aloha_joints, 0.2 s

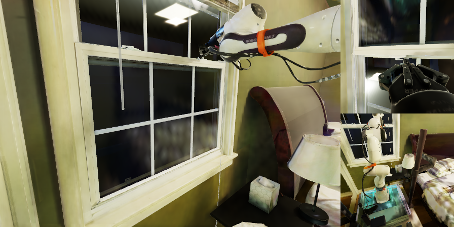R joints -15 13 3 -76 -11 161 10, 799 -176 816, 92 -25 -31, 27 96 0, 0. Camera 218 551 684, 74 -65 -20, -66 -75 1
[-0.267, 0.225, 0.054, -1.322, -0.187, 2.816, 0.177, 0.00]

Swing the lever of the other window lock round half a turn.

[-0.255, 0.246, 0.046, -1.300, -0.205, 2.816, 0.202, 0.00]
